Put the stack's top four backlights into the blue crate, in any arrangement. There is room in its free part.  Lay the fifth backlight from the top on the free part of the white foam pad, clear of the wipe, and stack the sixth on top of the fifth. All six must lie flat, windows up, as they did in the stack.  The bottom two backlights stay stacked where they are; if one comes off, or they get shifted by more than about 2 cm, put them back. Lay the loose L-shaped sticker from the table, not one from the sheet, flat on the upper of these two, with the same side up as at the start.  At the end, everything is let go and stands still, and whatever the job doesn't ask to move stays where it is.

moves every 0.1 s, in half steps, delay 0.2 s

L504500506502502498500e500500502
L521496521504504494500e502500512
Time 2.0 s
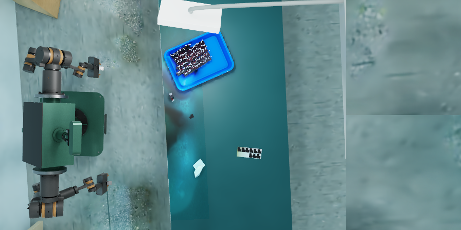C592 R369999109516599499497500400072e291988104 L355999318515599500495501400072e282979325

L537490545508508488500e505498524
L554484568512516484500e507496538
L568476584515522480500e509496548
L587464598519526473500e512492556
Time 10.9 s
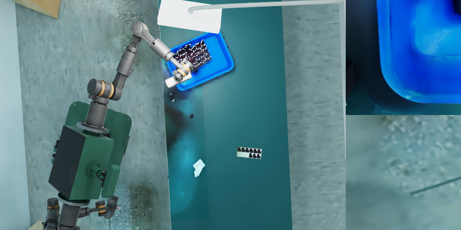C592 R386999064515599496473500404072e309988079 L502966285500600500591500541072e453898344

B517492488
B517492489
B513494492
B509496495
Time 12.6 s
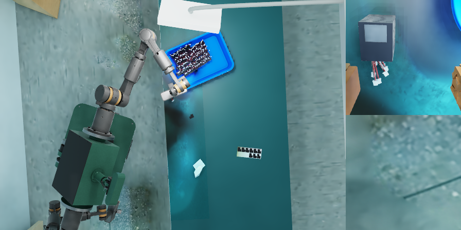C592 R387999058515599495469500405072e311988075 L494970267500600500593500538037e462901337

L496522499
L498504501
hold
hold
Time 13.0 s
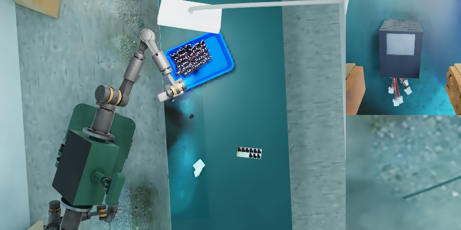C592 R387999058515599495469500405072e311988075 L491975266501600500593499538034e462903338

L497514499500502500500
L497526499500504500500
L496536499501504502500
L496540499501504502500
L496534501
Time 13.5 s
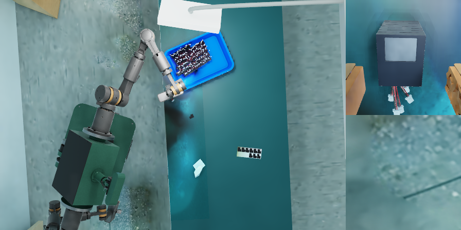C592 R387999058515599495469500405072e311988075 L491979266501600500593499536034e462904337

L498528501
L500518500
L499510503
L498506501
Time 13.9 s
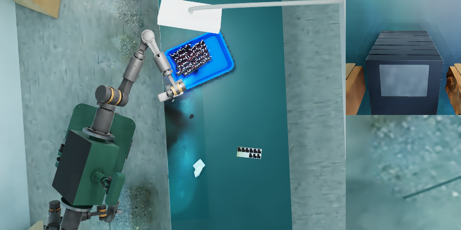C592 R387999058515599495469500405072e311988075 L491985266500600500594500535034e462905337

hold
hold
hold
hold
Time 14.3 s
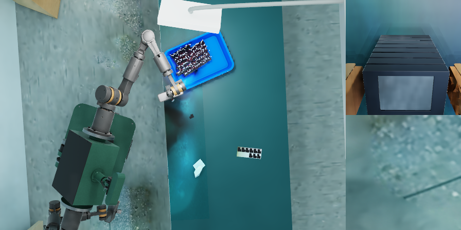C592 R387999058515599495469500405072e311988075 L490986266500600500594500535034e463905337

L500500500500500500486
L500500500500500500486
L500500500500500500494
hold
hold
